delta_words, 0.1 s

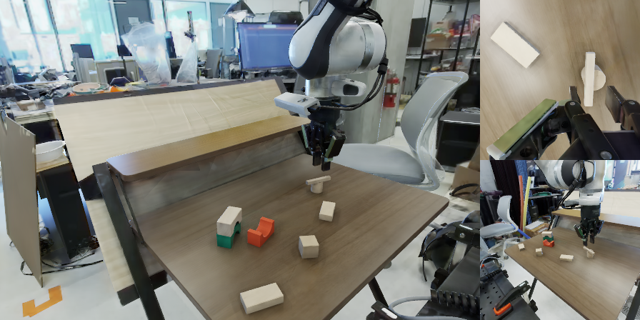R 192 286 680, 1 100 -2, -36 2 93, 34. Camera 369, -2 37 93, 100 4 0

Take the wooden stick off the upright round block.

R left 3 down 34 away 6 tipaway 1 close 1
